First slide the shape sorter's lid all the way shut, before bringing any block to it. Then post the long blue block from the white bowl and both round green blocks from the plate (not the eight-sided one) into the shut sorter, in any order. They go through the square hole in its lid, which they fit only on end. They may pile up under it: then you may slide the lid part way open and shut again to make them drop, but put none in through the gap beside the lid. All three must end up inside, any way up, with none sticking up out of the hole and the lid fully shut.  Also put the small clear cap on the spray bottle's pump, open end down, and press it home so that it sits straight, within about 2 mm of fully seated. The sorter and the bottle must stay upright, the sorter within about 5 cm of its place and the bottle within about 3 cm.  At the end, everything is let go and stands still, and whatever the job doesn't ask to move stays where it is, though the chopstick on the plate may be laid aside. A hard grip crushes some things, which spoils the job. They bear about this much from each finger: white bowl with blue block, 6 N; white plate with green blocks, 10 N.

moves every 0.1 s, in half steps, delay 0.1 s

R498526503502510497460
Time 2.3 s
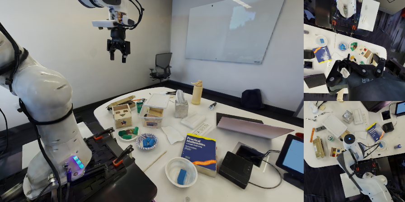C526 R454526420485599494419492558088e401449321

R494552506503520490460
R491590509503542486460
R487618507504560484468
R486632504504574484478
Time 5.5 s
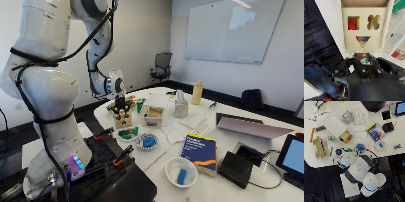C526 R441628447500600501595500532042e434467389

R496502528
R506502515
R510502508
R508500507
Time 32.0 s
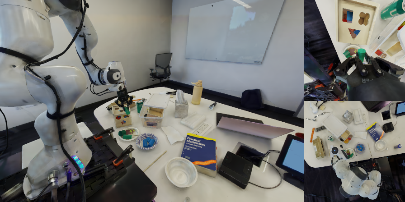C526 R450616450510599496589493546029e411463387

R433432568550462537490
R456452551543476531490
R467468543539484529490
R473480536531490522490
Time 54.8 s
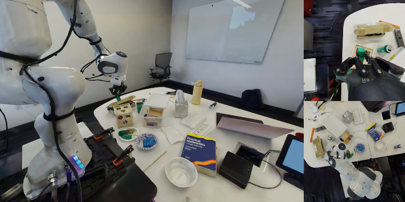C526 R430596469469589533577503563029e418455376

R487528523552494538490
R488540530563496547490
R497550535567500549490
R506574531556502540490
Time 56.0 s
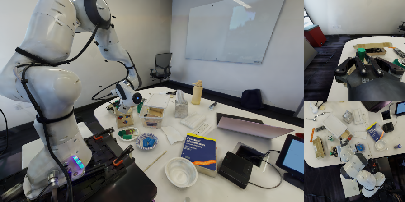C526 R425614477441542569576500565029e434475398

R501506489
R501508489
R500508488
R500508488
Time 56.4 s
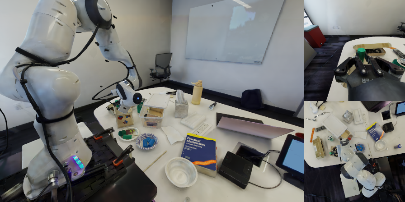C526 R426613477441542569576500565029e435475398

R498506492
R497504494
R497500498
hold
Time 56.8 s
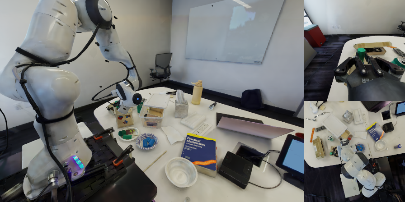C526 R426614476441543569576500565029e435475398

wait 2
R503500499
R503502499
R503506499
R504508500
R503512499
R503514499
R503514499
R503510502
R505508503
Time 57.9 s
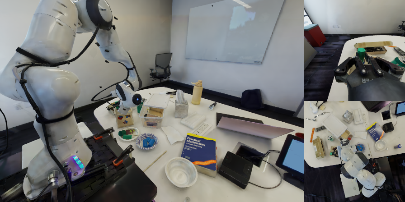C526 R426616475441543568576501565029e435476398

R504506505
R504504505
R504504505
R504504505
R504502505
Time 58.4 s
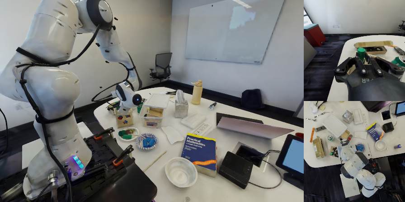C526 R426616475441543568576501565029e436476398

hold
hold
hold
hold
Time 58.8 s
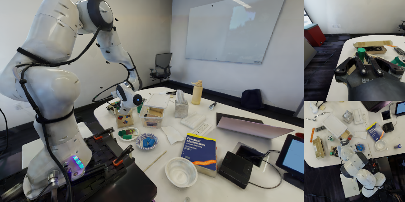C526 R426617476441543568576500565029e436477399

R498496499
hold
hold
hold
hold
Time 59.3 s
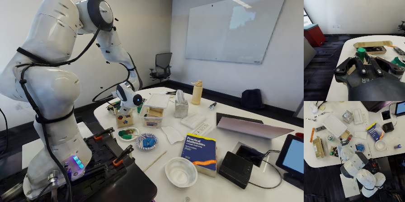C526 R426617476441543569576500565029e436477399

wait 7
R498504499
R497508501
R497512501
R497514501
R499516502
R501514503
R500512504
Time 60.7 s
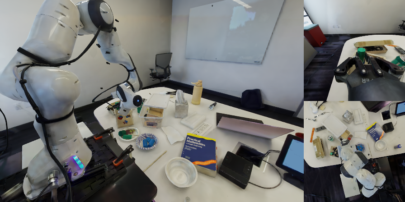C526 R426618475441543568576501565029e436478399

R502510505
R501508507501500498514
R501508507500500500513
R501508507500500500513
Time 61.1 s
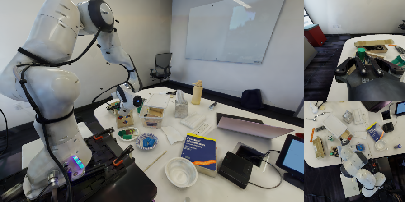C526 R426618474441543568576501565032e436478400

R501508507500500500507
R501506507
R501504507
R502502505
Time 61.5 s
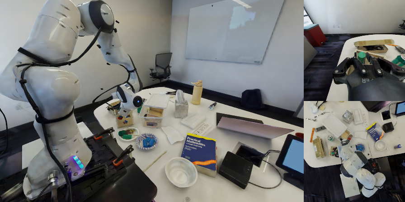C526 R426619475441543568576501565042e436479400

hold
hold
hold
hold
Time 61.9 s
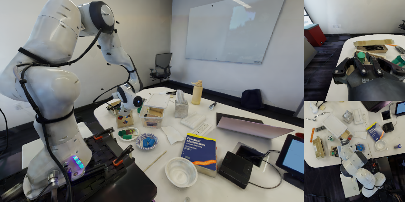C526 R426619475441543568576501565042e436479400

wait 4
R498500499500500500460
R498500499500500500460
R498500499500500500461
R498500499500500500470
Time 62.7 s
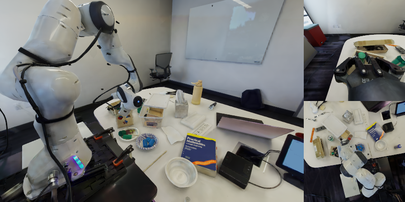C526 R426619475441543568576501565030e436479400

R502492492500500500470
R504486484500500500470
R510486469
R515486456
R520488447
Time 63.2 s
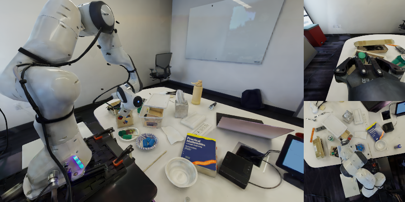C526 R426619475441543568576501565030e437479400

R521488441
R517488450
R512488461
R507488472
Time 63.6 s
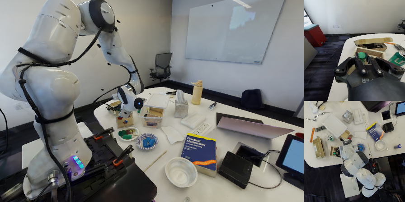C526 R428619470441543569577502564030e438478399

R503486479
R502486480
R504486481
R503486486
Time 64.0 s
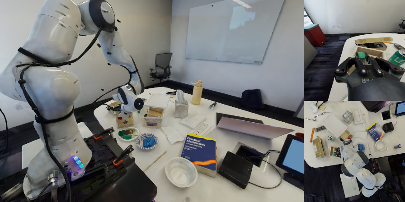C526 R429620469441543569576502564030e438478399

R503488490
R502490497
R500494500
hold
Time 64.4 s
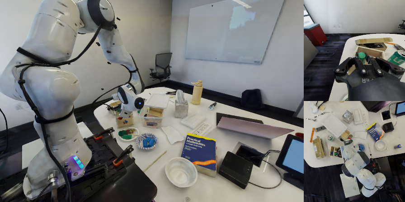C526 R429618467441543568576501565030e438476397

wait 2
R499504502
R499504502
R499504502
R499504502
R501504503
R501504503
R501504503
R501504503
R501504503
R501504503
R501504503
R501504503
R506506485
R513508468
R517510457
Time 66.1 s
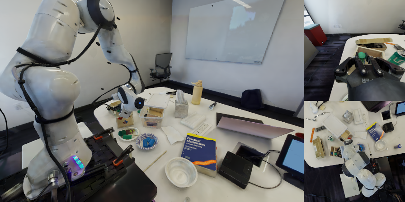C526 R429618466441543568576501565030e439476397

R519510449
R514506458
R509502471
R504500481
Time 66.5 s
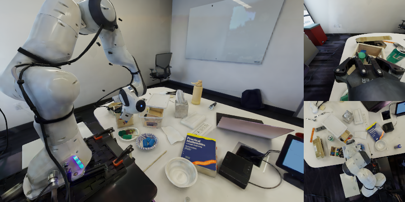C526 R432619462441543568576501565030e440477397

R500498488
R499498490500500500514
R499498490500500500512
R499498490500500500512
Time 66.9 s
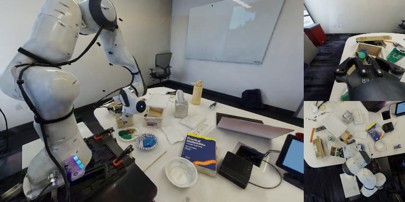C526 R432620461441543568576501565033e441477397

R499496493500500500506
R500496496
R500494500
R502494501
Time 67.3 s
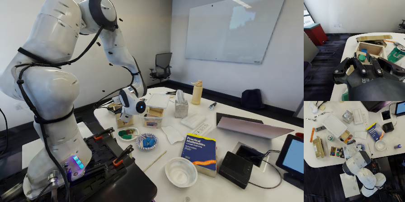C526 R432620460441543568576501565042e441477397

R501494503
R499494502
R499494502
R500496500
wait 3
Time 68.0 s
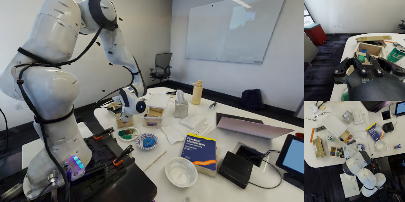C526 R432619460441543568576501565042e441476396

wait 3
R512478486496500495500
R524458474492502493500
R536460456471506477500
R542466445454510463500
R537478443438512452500
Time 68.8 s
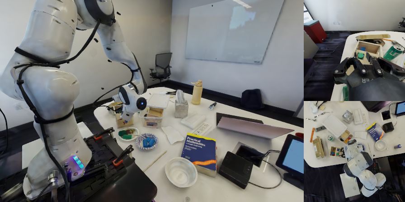C526 R435617456442547567576500565042e440473393

R526486441431514448500
R522494439428518448500
R528502433427520450500
R534512430431524455500
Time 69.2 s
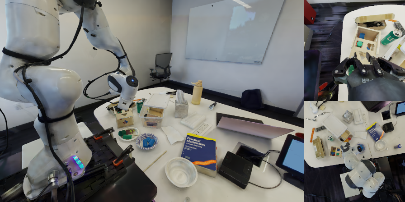C526 R443616445466583544580501560042e427460383

R528512449451522468500
R528514454458522472500
R527514460467520477500
R539524446463530477500
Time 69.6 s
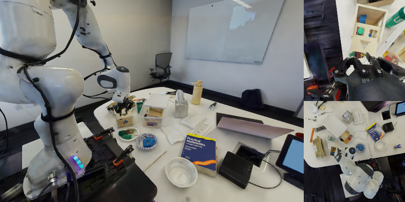C526 R447618437485597520585502553042e420459382

R546536434458538477500
R537556450465532481500
R524572474477522485500
R510562506487512490500
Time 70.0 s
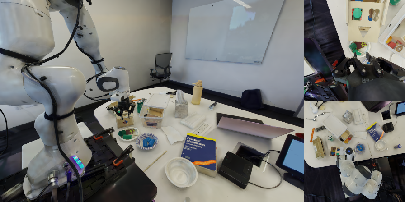C526 R452620428495600505591503541042e416460383

R508548527493508492500
R499530552498506492500
R490520568500506496500
R481514576e472528530
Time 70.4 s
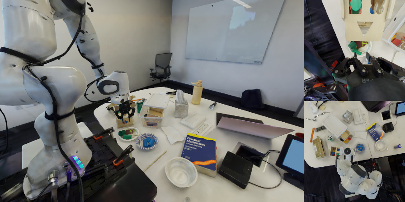C526 R452627427498600499593502537042e414464390

R480512578
R480512578
R481514576
R481514576
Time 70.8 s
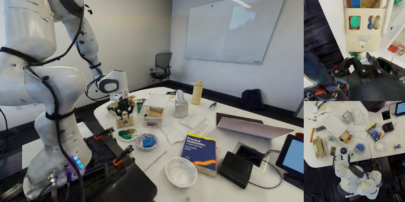C526 R449627437498600501593501536042e411466392

R480516578
R480514578
R481514576
R486514558
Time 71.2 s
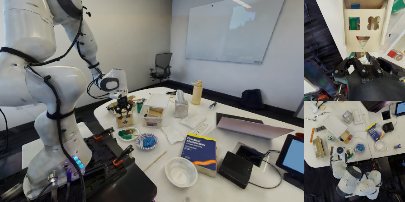C526 R445627446498600501593502536042e407469394

R493514542
R499514527
R500514521
R499512518
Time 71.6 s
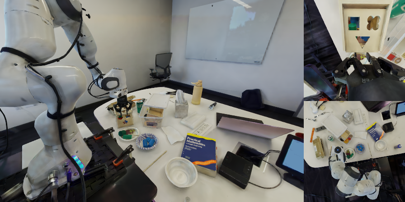C526 R444627450498600500593501536042e405470395

R498510515
R498508512
R499504506
R498502503
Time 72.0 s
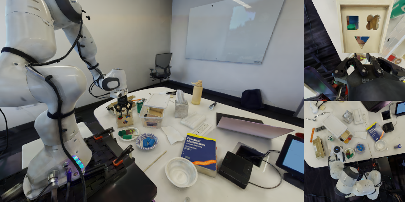C526 R444628452499600499594501535042e404472397

hold
R497496501
R497496501
R498496499
R498496499
R498496499
R498496499
R498496499
R498496499
R498496499
R498496499
R498496499
R498496499
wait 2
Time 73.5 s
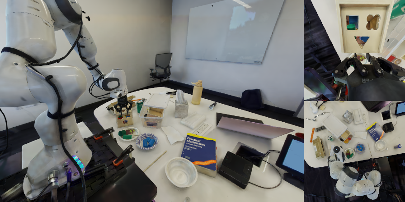C526 R444629453499600500594501535042e404473397

hold
R500500496
R500500496
R500502496
R500502496
R500502496
R499502497
hold
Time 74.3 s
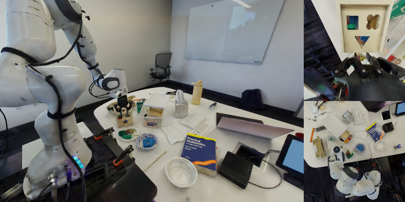C526 R444628453499600500594501535042e404472397

hold
hold
R501482494500500500460
R505462487500500500460
R503442504500500500461
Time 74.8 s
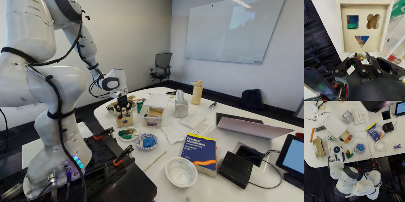C526 R444628452499600500594501535034e404472396

R499426522500498500471
R489444569501498498481
R483468609499500497492
R481498636
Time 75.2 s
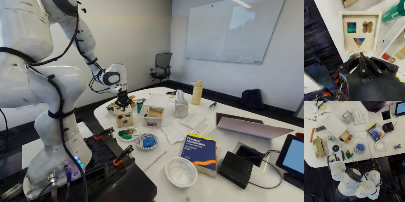C526 R444619457498600501594502535000e404468392

R487524651497500494500
R499546625495498493500
R507560595493498492500
R511560559493498492500
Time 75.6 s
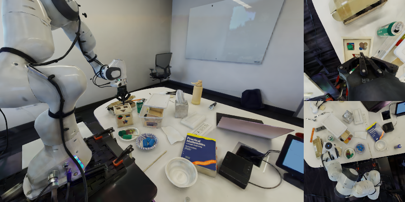C526 R440617475496600502594503535000e402473397

R513550535495500493500
R511536522497500494500
R506524517
R503518515
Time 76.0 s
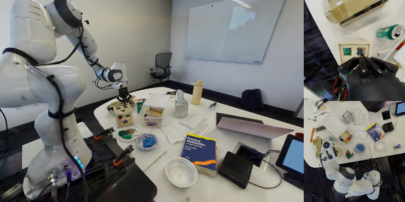C526 R441622479498600500594501535000e400479401

R501516514
R501516514
R500516512
R502514508
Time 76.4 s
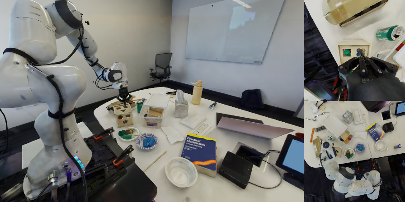C526 R441622480499600500594501535000e400480402

R503510504
R502504501
hold
R501494498
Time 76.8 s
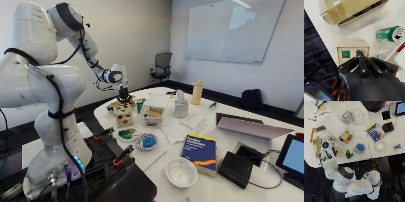C526 R441624481500600500594500535000e400482404

R498494499
R499494497
R497496496
R497496496
R497496496
R497496496
R497496496
R497496496
R497496496
R497496496
R497498496
R500498496
hold
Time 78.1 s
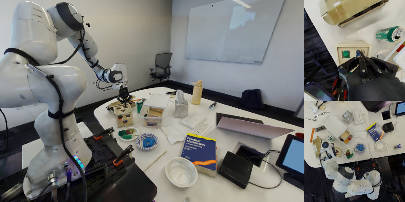C526 R441624481500600500594500535000e400481403

hold
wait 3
R500522500
R500542500
R501540503
